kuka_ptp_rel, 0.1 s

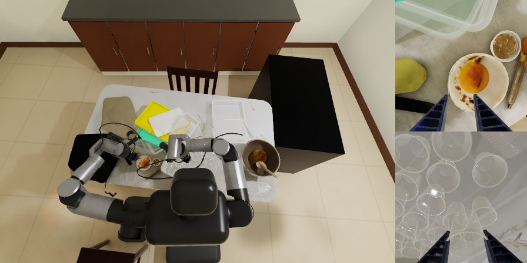R joints -103 -18 88 -81 -86 86 -115, 355 7 106, 8 -19 -98, 92 39 0, 40. L joints -37 90 -41 -102 99 63 107, 349 344 111, 12 -26 -96, -62 -77 14, 32. Camera 5 -23 1271, 41 -3 -91, -2 -100 2

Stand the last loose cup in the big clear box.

R: PTP_REL {A1 -0.01, A2 0.36, A3 -0.01, A4 0.29, A5 -0.03, A6 -0.08, A7 -0.04}
R: GRIP(38.5)
L: GRIP(31.3)
